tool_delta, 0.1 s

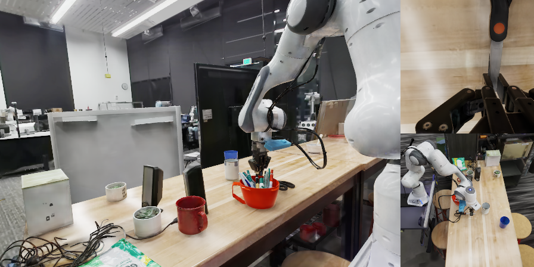R 255 311 917, -4 100 4, -82 -1 -58, 13. Camera 348, -1 11 99, 100 5 0

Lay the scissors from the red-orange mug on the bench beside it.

R500503519501498500487
